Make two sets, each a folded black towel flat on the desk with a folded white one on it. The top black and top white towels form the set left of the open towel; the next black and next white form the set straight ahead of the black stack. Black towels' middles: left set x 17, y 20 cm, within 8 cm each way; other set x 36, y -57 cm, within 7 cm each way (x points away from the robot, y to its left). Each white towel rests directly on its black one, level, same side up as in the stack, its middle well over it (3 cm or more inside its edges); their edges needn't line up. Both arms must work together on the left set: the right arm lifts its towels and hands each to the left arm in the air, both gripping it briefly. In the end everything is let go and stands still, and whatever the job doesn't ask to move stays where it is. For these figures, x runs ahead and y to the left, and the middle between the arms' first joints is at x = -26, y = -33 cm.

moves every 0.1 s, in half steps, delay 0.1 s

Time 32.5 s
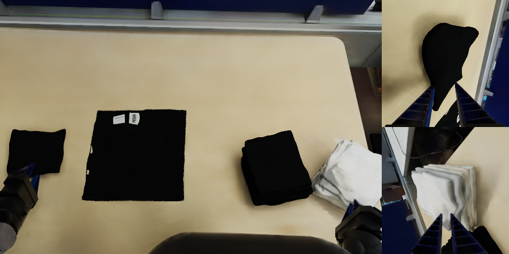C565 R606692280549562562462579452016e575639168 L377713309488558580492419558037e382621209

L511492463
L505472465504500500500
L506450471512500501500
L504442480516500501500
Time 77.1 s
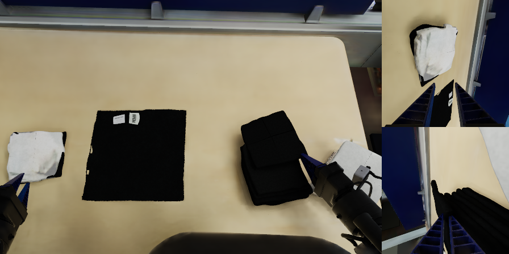C565 R577694313470539587512592463011e611626200 L379697298488550586494413550037e396627181

R507500463502504500490
R509500461
R508502455502504502490
R508502455502506502490
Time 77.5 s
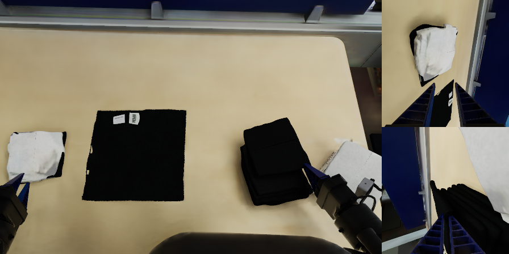C565 R579695306472538588512593464011e609626192 L379697298488550586494413550037e396627181

R508502453502506502490
R508500455504504500490
R510502457502504500490
R509502461502504502490
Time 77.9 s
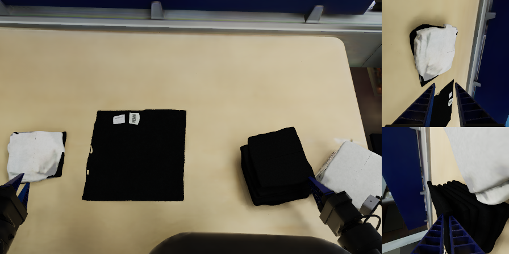C565 R580695296475536590510593466011e605626183 L379697298488550586494413550037e396627181

R504500478
R504502482500504500490
R506500481
R505500486
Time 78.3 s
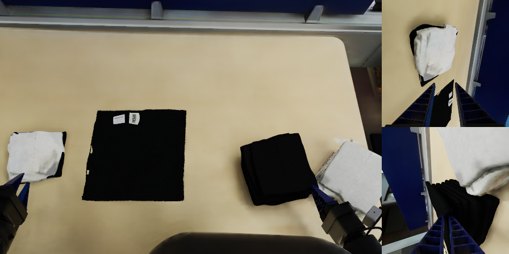C565 R581695291477535591508594466011e603625179 L379697298488550586494413550037e396627181

R503506492
R501510494
R501512494
R500510498502502500514
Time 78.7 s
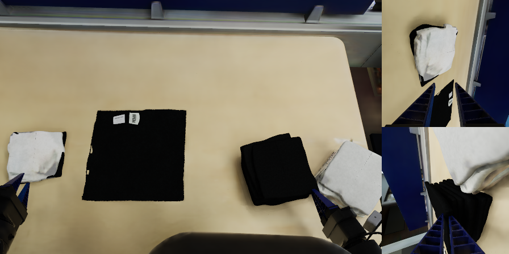C565 R582697289477535591508594466011e602625177 L379697298488550586494413550037e396627181

R500512500502502500514
R500508502500500500511
R500506502500500498518
R500508502500500500517
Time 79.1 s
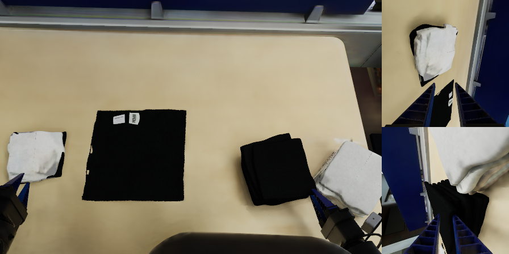C565 R582698289478534591508594467028e601626178 L379697298488550586494413550037e396627181

R500506500500500500508
hold
hold
hold
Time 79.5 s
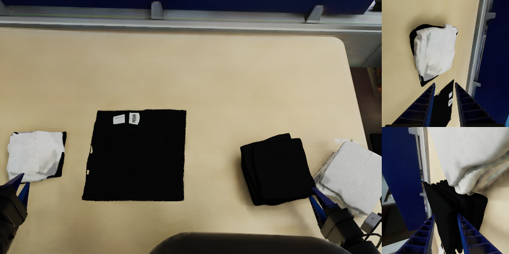C565 R582699289478534591508594467040e601627178 L379697298488550586494413550037e396627181

hold
hold
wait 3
R495502494504500500493
R493502489506502501493
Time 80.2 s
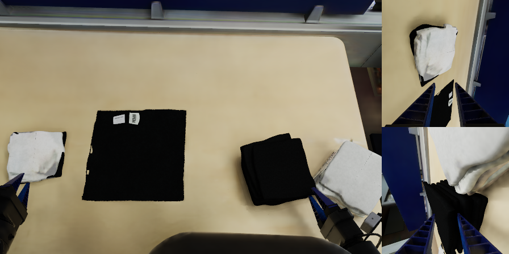C565 R581699289478533592508594468038e601627178 L379697298488550586494413550037e396627181

R490506483508504503500
R486506481510504503500
R483506483508506503500
R479504488508506501500
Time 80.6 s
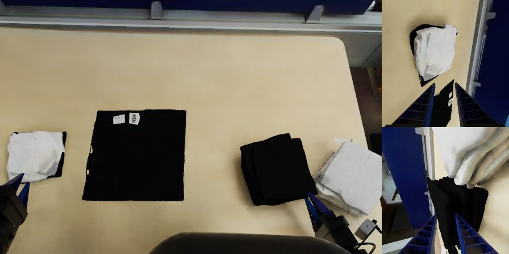C565 R578699286479527594506596474033e595631175 L379697298488550586494413550037e396627181

R478502498508504501500
R481502508506504501500
R483502515
R489500517
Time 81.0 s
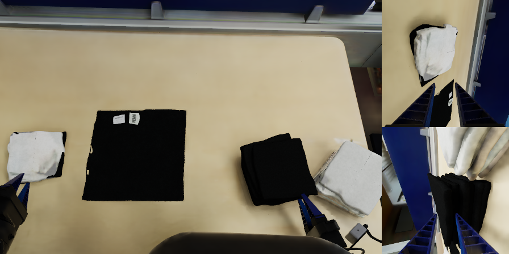C565 R574700286482522596504598479033e589635173 L379697298488550586494413550037e396627181

R493500517
R495500510
R495498508
R497500510
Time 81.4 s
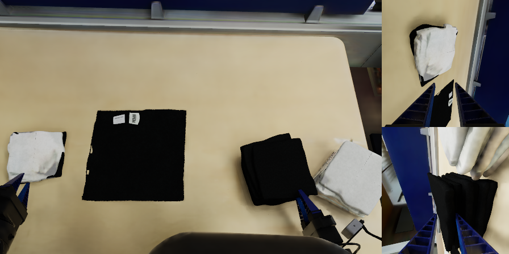C565 R573700288482522596504598479033e589636175 L379697298488550586494413550037e396627181

R495498512
R497500512502502502500
R497500510
R499500506
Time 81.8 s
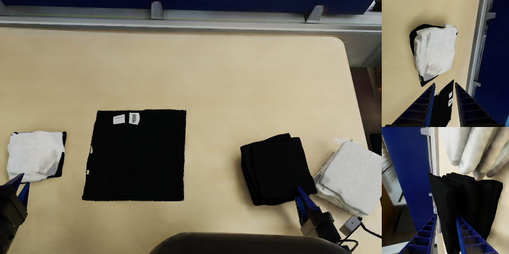C565 R572700290483521596504598480033e588637176 L379697298488550586494413550037e396627181

hold
hold
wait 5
R500504500502500500489
R500506500504500500489
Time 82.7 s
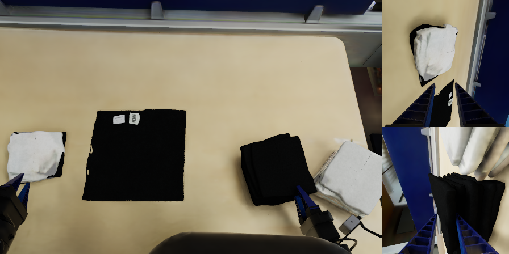C565 R572700291483520596504598480031e588638176 L379697298488550586494413550037e396627181

R500504500504500500482
R500500500504500500487
R500494500504498502484
R500490500504498502488
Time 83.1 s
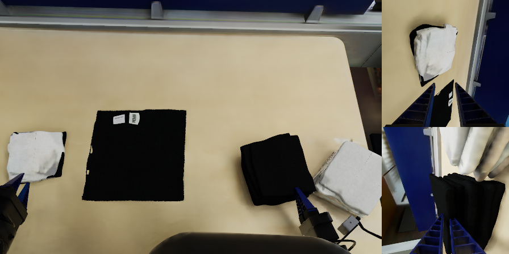C565 R572700291483517597503599483012e587639177 L379697298488550586494413550037e396627181

R502490500502500500490
R502492498500500500491
R502494498500500500491
hold
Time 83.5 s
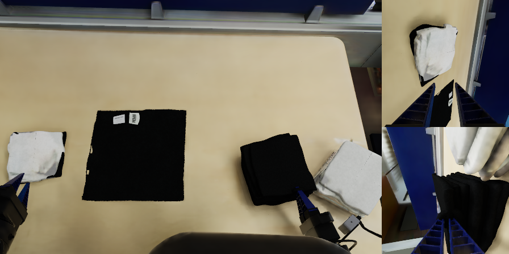C565 R571698291482516597503599485010e587639177 L379697298488550586494413550037e396627181

hold
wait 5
R500492500502500500491
R500484500504500500491
R500472500508500501491
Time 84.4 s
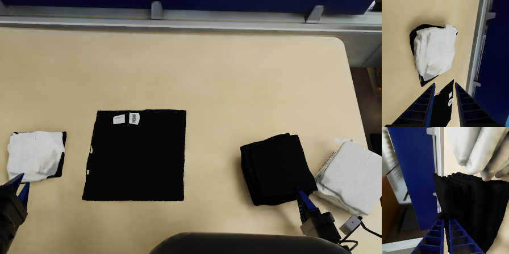C565 R572697291482515597503599485010e587638176 L379697298488550586494413550037e396627181

R500464500508500501491
R500456502508500501491
R498450504510500501491
R499450506508500501491
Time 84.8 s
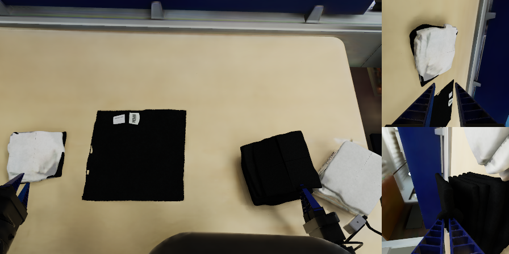C565 R572689291482509598502600491010e588637174 L379697298488550586494413550037e396627181

R499450508506500501491
R497452512
R495454514
R497472508
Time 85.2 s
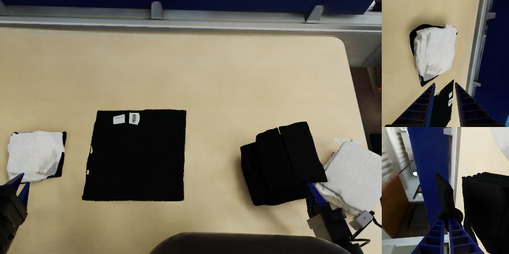C565 R571679293482506598501600494010e589634172 L379697298488550586494413550037e396627181

R498490502
hold
hold
hold
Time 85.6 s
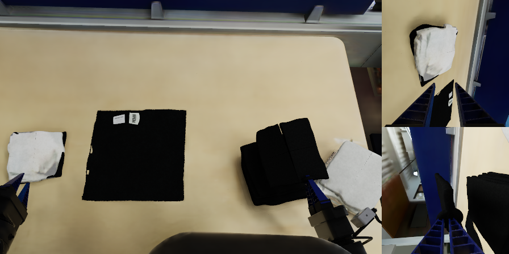C565 R571677294482505598501600495010e589633171 L379697298488550586494413550037e396627181

hold
R499500516498502498491
R501500532496504498491
R497492552498504500491
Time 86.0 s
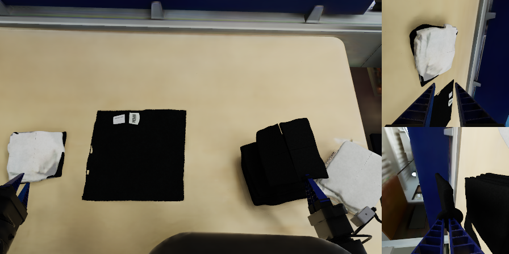C565 R571678296483507598501600493010e589634172 L379697298488550586494413550037e396627181

R497494562496506498491
R496494567496506498491
R496494567496506498491
R498496566494506499491
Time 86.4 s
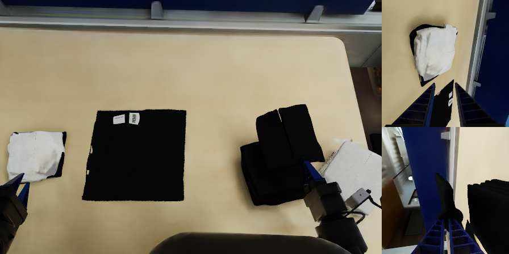C565 R571678308488512599502599488010e588639179 L379697298488550586494413550037e396627181

R498496566494506501491
R498496566494506501491
R498500566494506499491
R498500566492504499491
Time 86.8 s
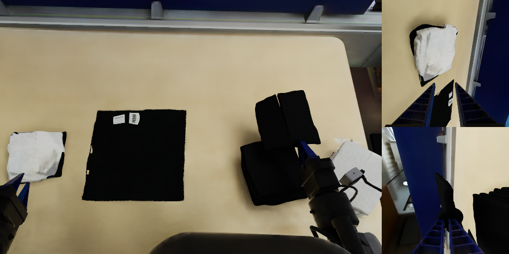C565 R571678321492518598501598482010e587645189 L379697298488550586494413550037e396627181

R498502566492504499491
R500502566492506499491
R500506564490506499491
R500506566490504499491
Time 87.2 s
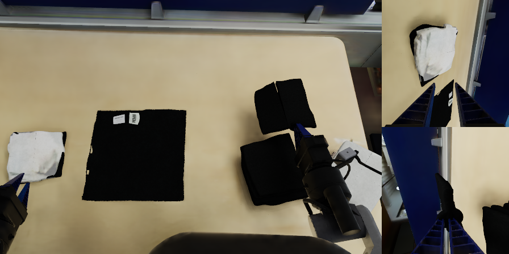C565 R571680335497525597501597475010e585649201 L379697298488550586494413550037e396627181

R500506566490504501491
R496510565488504501491e478510570
R496512565488504499491e472508571
R500514564486506499491
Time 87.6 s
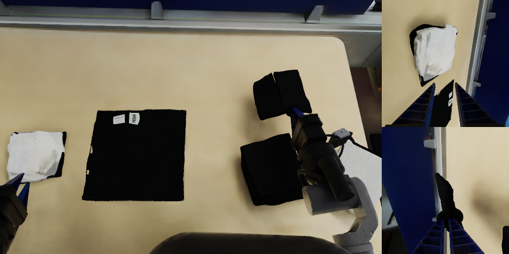C565 R571683348500534594500594466010e583651215 L379697298488550586494413550037e396627181

R501520562482506500491
R498532548476504502491
R497544534470502503491
R497550516466500501491
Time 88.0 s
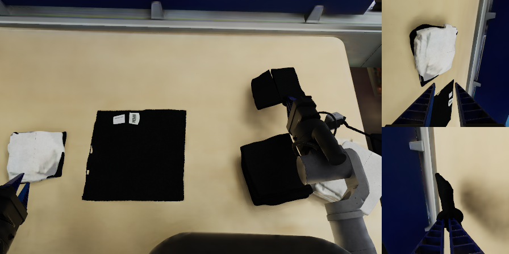C565 R572689358503549587498587451010e580649230 L379697298488550586494413550037e396627181

R498550502464500499491
R500542498468500499491
R498532500472500500491
R500524500478500500491
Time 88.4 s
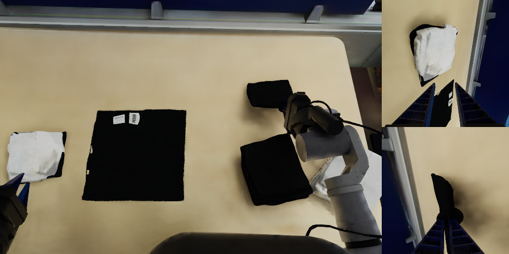C565 R572699358503569572497572431010e580644242 L379697298488550586494413550037e396627181

R498520500482498500491
R498516500486498499491
R500510502490500499491
R500508500494500499517
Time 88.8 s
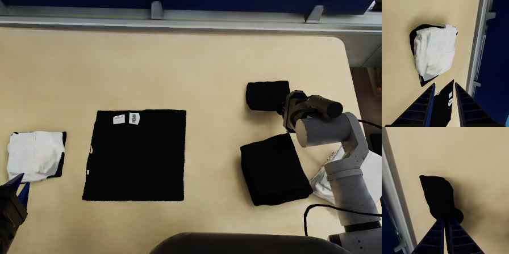C565 R572703358503578563496563422010e579640248 L379697298488550586494413550037e396627181

R498506498494498499517
R495514490490498501517
R497516488490500501506
R499514492492500499500
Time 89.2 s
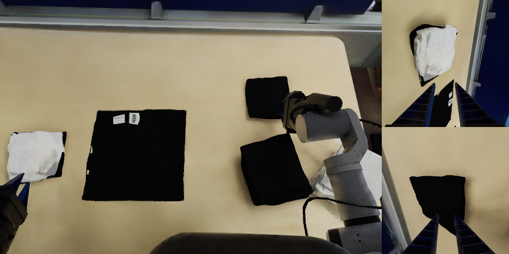C565 R572706357502582558496558419028e579639251 L379697298488550586494413550037e396627181

R495512494494498499500
R495512494494498501500
R497512492494500501500
R497508494494500501500
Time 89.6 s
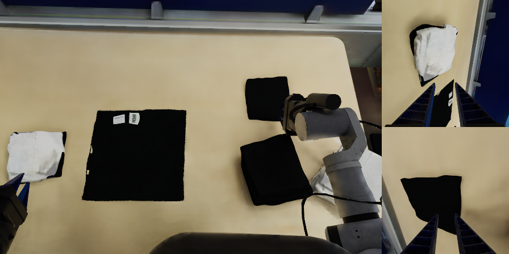C565 R572709355502584554496554416030e578638252 L379697298488550586494413550037e396627181

R496508496
R496508496496498498500
R495510494
R496506498498498500500
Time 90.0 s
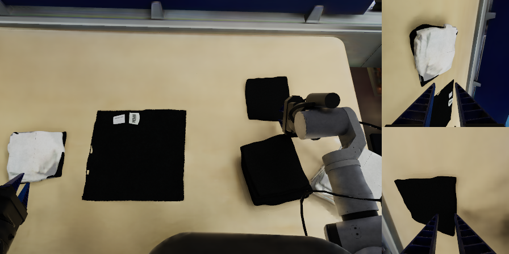C565 R572710353502586551496551414030e578637253 L379697298488550586494413550037e396627181

R498504500
hold
R496498502
R496498502
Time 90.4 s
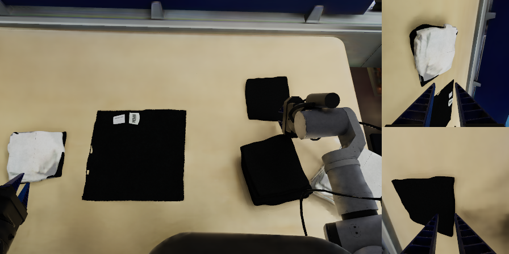C565 R572711353502586550496550414030e577637253 L379697298488550586494413550037e396627181

hold
hold
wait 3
R501486492500500500495
R500472482502500500495
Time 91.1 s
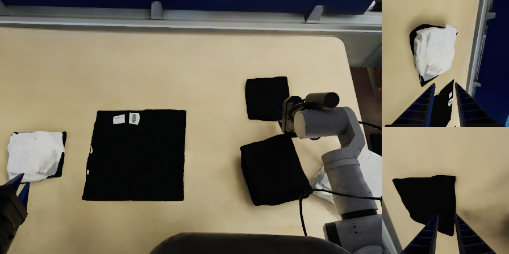C565 R571710353502586550497550414029e578638252 L379697298488550586494413550037e396627181

R508458473506502499500
R511450467508504499500
R517446464512506499505
R521448464512506499505
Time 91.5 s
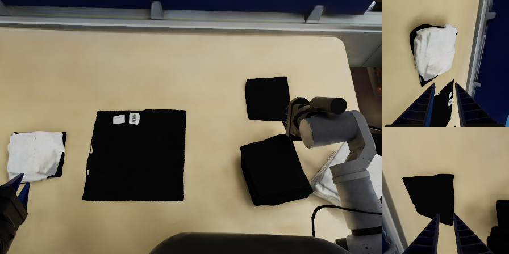C565 R572701348503584554495554416026e583641245 L379697298488550586494413550037e396627181

R527452462512508499500
R529452461514510499500
R528462453512512499492
R530466449512514499492
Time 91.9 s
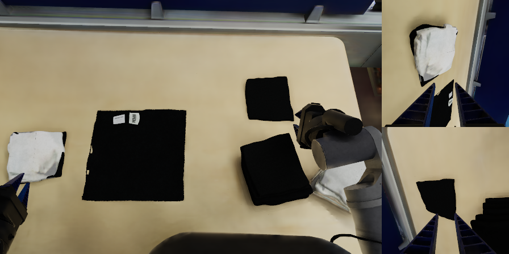C565 R577691340508579561491562422028e588644232 L379697298488550586494413550037e396627181

R527474445512516497489
R525478442510516497493
R517486436508516499500
R519490436508518499500e478520426
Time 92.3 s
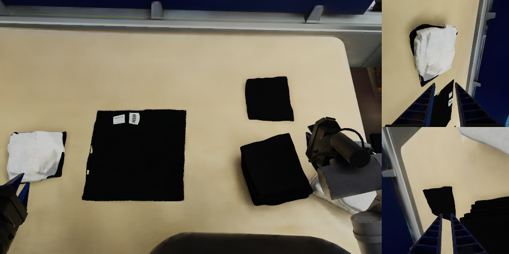C565 R583686328517573566483568429016e589647218 L379697298488550586494413550037e396627181

R516494434508518499500e470518426
R518494434508518499500
R516498432506518497500
R516502434506518497500
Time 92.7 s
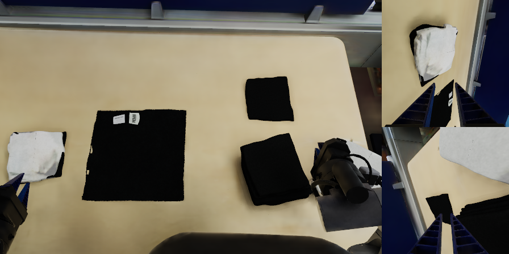C565 R587684315527569567475573436016e583650204 L379697298488550586494413550037e396627181

R512506435506516499500
R516508434504516500500
R521512436504516498500
R523516438504516498500
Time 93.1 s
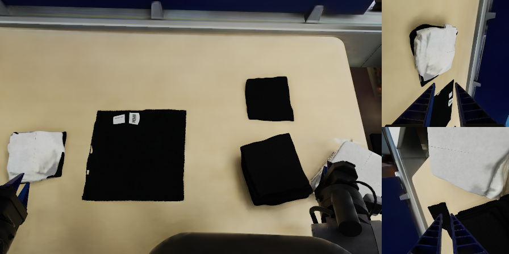C565 R591685302537565566469576443016e577650189 L379697298488550586494413550037e396627181

R525522438502516500500
R529524441504516500500
R530524447502514498500e500474452
R526526456500510498500e513474465
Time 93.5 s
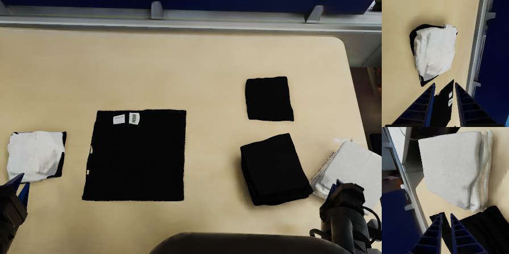C565 R596689291545562564464578449016e570647177 L379697298488550586494413550037e396627181

R519522466500506498500
R518520470
R516516479500504500500
R517512483
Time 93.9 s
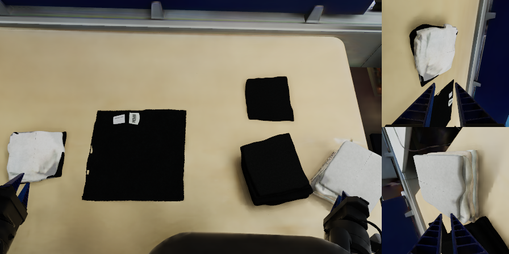C565 R600693285548562562462579451016e571643172 L379697298488550586494413550037e396627181

R513510485500504500500e517488492
R511508487e522490496
R505510490
R507508489500502500500
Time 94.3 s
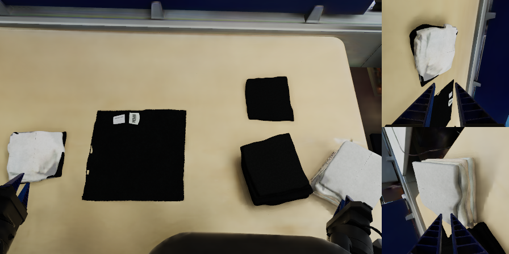C565 R603694282549561562462579452016e573642170 L379697298488550586494413550037e396627181

R509508489
R509508489498504500500
R507504491e512496499
R504502498e512496499
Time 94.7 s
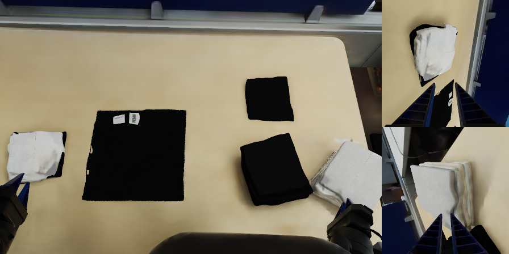C565 R604696280550562560461579452016e573641170 L379697298488550586494413550037e396627181

hold
hold
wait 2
R502500504
R506502505
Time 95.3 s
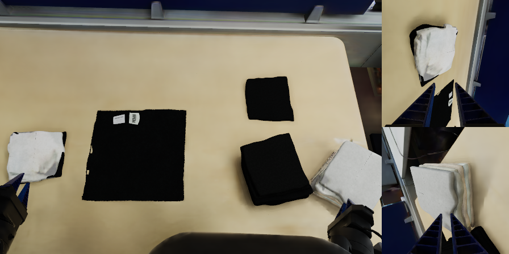C565 R604696281551562560461579452016e574641170 L379697298488550586494413550037e396627181

R508504505
R510504505
R511504507502498500500
R511504507
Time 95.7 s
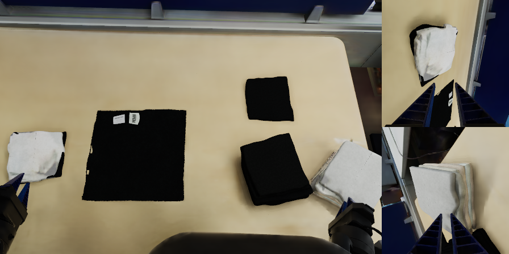C565 R605697282550562561461579452016e575641171 L379697298488550586494413550037e396627181

R510504505
R511504507
R510504505
R508506505
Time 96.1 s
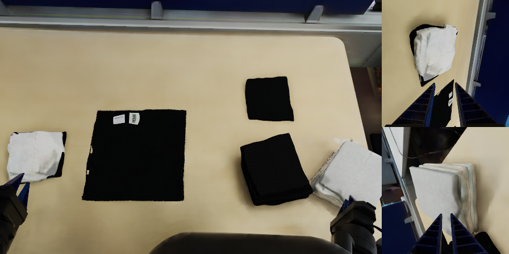C565 R607698283550561561461579453016e576641172 L379697298488550586494413550037e396627181

R508508505
R508508505
R506508503
R504510502
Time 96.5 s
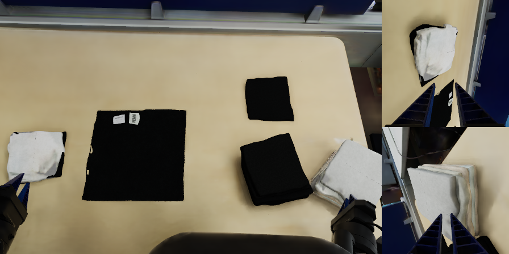C565 R608700284550561561461579453016e577642173 L379697298488550586494413550037e396627181

R504506500
R502506500
R502506500
R502508500
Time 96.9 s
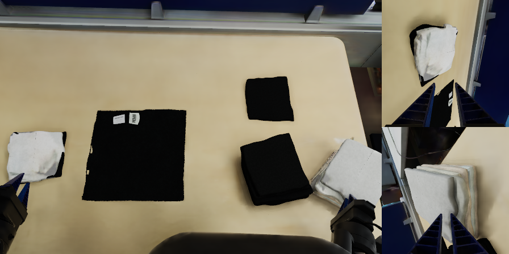C565 R609701285550561561461579453016e577642174 L379697298488550586494413550037e396627181

R502508498
R500508498
R500510498
R500500500
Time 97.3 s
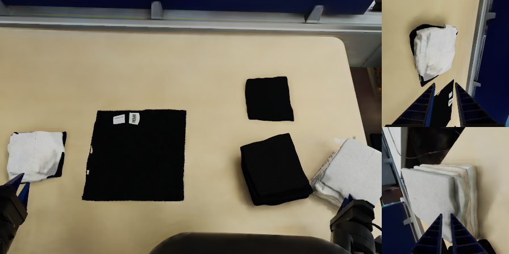C565 R609702285550561562462580453016e577643174 L379697298488550586494413550037e396627181

R500500500
hold
hold
hold
